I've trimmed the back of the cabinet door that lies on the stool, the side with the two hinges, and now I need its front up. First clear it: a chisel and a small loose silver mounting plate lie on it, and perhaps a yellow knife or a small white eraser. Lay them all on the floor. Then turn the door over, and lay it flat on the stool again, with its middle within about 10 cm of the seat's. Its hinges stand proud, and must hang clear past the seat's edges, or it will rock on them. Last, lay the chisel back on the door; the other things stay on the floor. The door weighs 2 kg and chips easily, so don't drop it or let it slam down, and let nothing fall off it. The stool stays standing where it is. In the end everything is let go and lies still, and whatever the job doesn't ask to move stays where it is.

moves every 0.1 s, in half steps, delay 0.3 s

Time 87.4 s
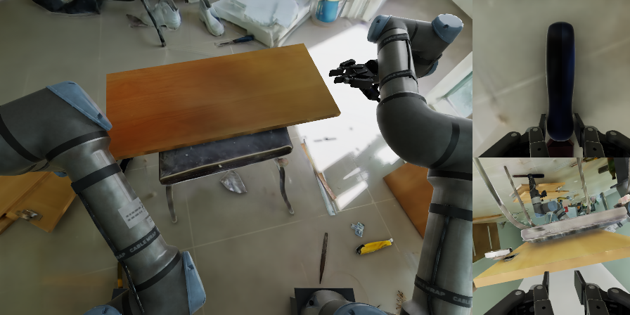C563 R576639392402500482518478404036 L375755377500600500401500515037

L500500500500500500466
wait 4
L500488500
L500476500
L500464500
L500458500
L500454500
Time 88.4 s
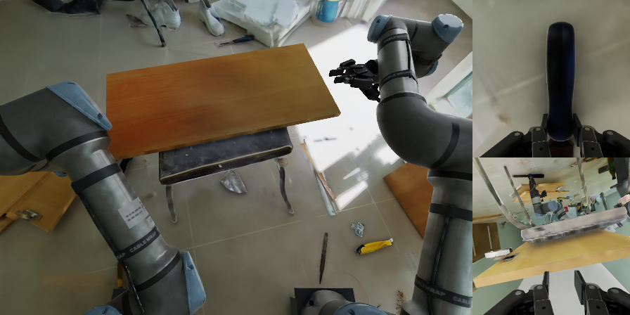C563 R576639392402500482518478404036 L375755377500600500401500515034

L500464500
L500476500
L500486500
L500492500
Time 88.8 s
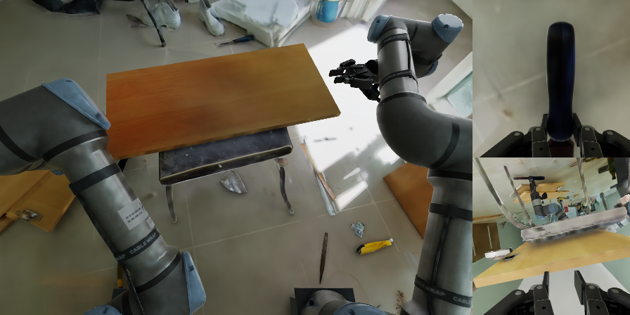C563 R576639392402500482518478404036 L375750377500600500401500515034

hold
hold
hold
hold
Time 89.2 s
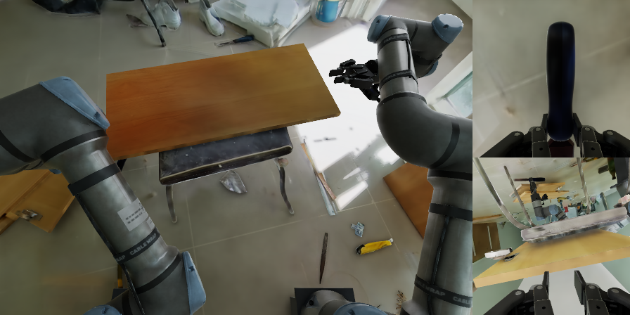C563 R576639392402500482518478404036 L375748377500600500401500515034

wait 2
L498488503
L493454513
L489400522500498500490
L483332530500496500490
L483264534
L486298527
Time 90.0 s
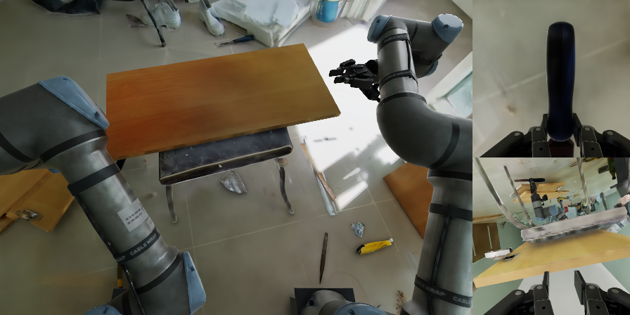C563 R576639392402500482518478404036 L375745378500600500401500515034

L494254518500494500490
L505214504500494500490
L506264499500494500490
L518222481502494501490
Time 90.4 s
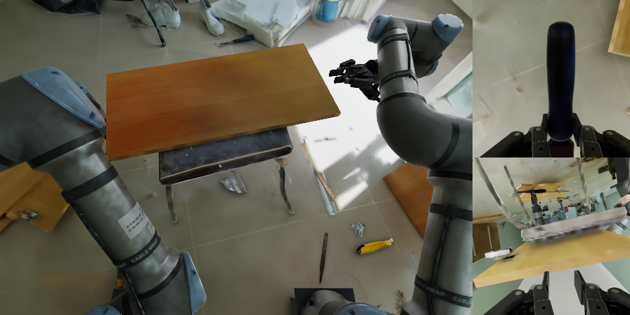C563 R576639392402500482518478404036 L373720382500600500401500514034

L517294483
L531252463502494501490
L545220441
L540270448
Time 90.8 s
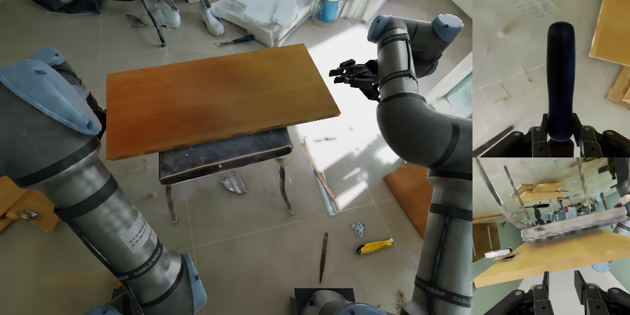C563 R576639392402500482518478404036 L374689381500600500401500511034

L553250427500494500490
L563254412
L550308427
L556316419
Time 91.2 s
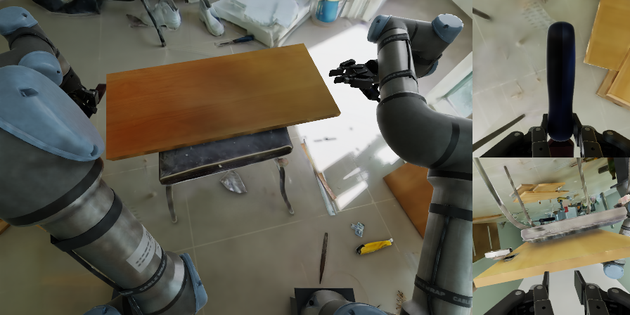C563 R576639392402500482518478404036 L379660375500600500400500509034

L552342424500496500490
L544372436
L533410455
L520446472
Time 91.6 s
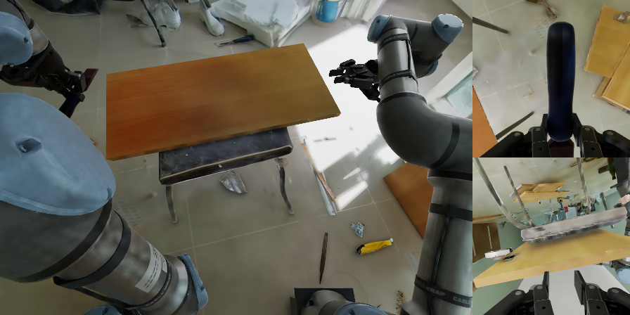C563 R576639392402500482518478404036 L385635366500600500400500508034

L511470485
L505486494
L501492498
L500496500
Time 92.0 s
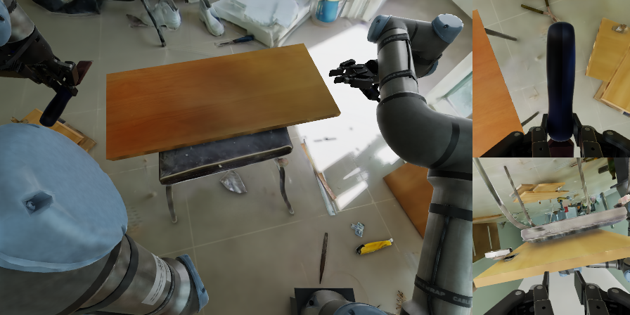C563 R576639392402500482518478404036 L389625360500600500400500507034

hold
hold
hold
hold
